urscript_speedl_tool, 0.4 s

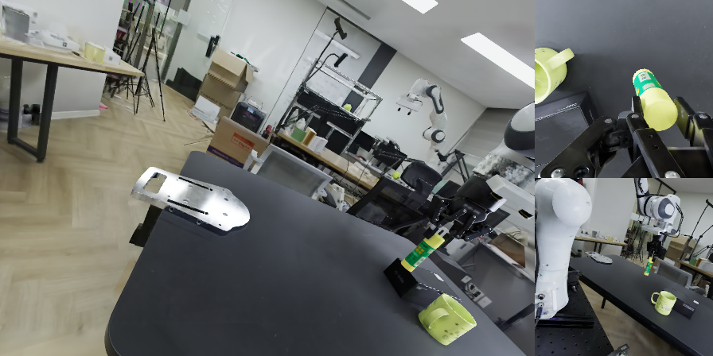R 527 109 429, 0 100 -1, -97 0 25, 31. Camera 318, 19 35 92, 88 -48 0

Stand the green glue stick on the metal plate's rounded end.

speedl(in_tool([0.012, 0.140, -0.001, 0.00, 0.00, 0.00]), a=5)
rq_move(255)
